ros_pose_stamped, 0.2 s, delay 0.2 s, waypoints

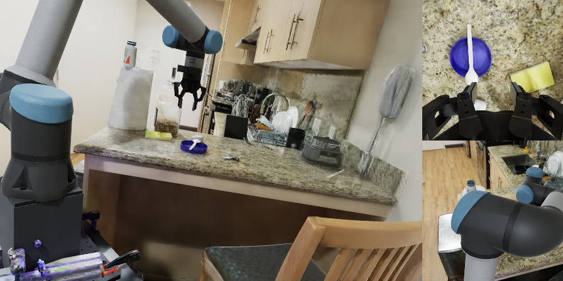R 582 166 174, -1 0 -100, -58 81 0, 48. Camera -202 -670 342, 73 63 -25, 68 -72 18
pose: {position: {x: 0.5815, y: 0.1655, z: 0.1736}, orientation: {x: 0.307, y: -0.952, z: 0.000, w: 0.004}}
gripper: {position: 0.0475}

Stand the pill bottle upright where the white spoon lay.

pose: {position: {x: 0.5502, y: 0.2460, z: 0.2886}, orientation: {x: 0.309, y: -0.951, z: 0.001, w: 0.000}}
gripper: {position: 0.0750}
